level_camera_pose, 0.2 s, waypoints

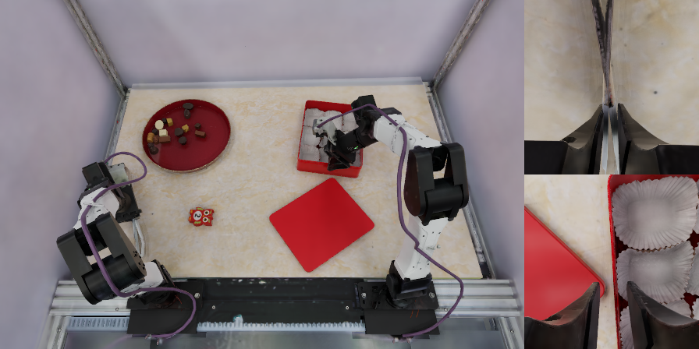R 178 888 532, -64 76 6, 20 10 97, 26. L -413 925 385, -12 92 36, 95 0 32, 12. Camera 959, -3 87 49, 100 3 0
R544722383436576506520510597026 L397731346488592536595500532012

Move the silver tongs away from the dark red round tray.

R544723384433574505520511597026 L398735345490594534595499531000
